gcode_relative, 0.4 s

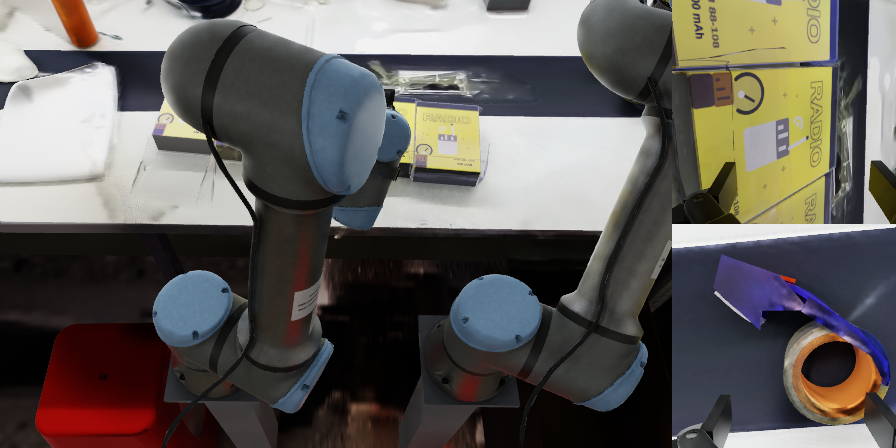R 669 -661 93, 0 1 -100, -6 -100 -1, 87. L 452 -79 116, 70 -5 -71, 71 -6 70, 87. Camera -330 9 997, 53 0 -85, 1 -100 0

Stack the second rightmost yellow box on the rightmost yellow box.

T1 G91 G1 X-0.5 Y0.2 Z2.8 A0.0 B0.0 C0.0 S87.6
T2 G91 G1 X0.0 Y0.0 Z0.0 A0.0 B0.0 C0.0 S87.5
